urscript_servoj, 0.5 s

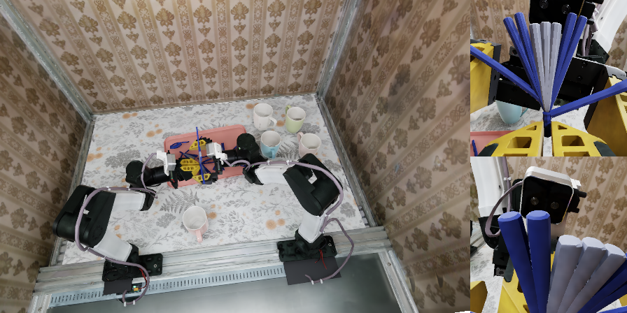R joints 33 98 47 56 -58 -12, 261 56 233, -6 100 3, 96 5 27, 92. L joints -24 91 26 78 63 -10, 256 50 217, 10 -99 10, -99 -11 -2, 3. Camera -192 -49 961, 54 -4 -84, -10 -100 -2
servoj([0.5842, 1.7132, 0.8160, 0.9745, -1.0060, -0.2170]) # right
rq_move(2) # right
servoj([-0.4135, 1.5865, 0.4583, 1.3551, 1.0992, -0.1752]) # left
rq_move(247) # left

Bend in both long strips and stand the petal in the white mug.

servoj([0.5859, 1.5082, 0.8780, 0.5631, -0.9332, -0.5782]) # right
rq_move(0) # right
servoj([-0.4135, 1.5865, 0.4583, 1.3539, 1.0993, -0.1752]) # left
rq_move(255) # left
